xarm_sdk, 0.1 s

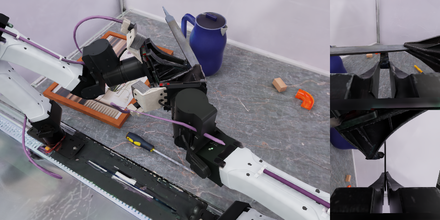R 220 -65 302, 84 54 1, -2 1 100, 4. L 249 -17 277, 59 -76 28, -80 -60 5, 19. Camera -205 -227 716, 54 31 -78, 50 -87 0
right.set_servo_cartesian([219.9, -64.7, 302.5, 89.4, 0.7, 122.7])
right.set_gripper_position(38)
left.set_servo_cartesian([248.9, -16.7, 277.0, 9.4, -73.8, 118.1])
left.set_gripper_position(189)

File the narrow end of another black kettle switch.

right.set_servo_cartesian([219.8, -64.6, 301.7, 89.7, 0.7, 123.2])
right.set_gripper_position(0)
left.set_servo_cartesian([282.5, 12.9, 280.8, 16.6, -72.6, 117.3])
left.set_gripper_position(0)
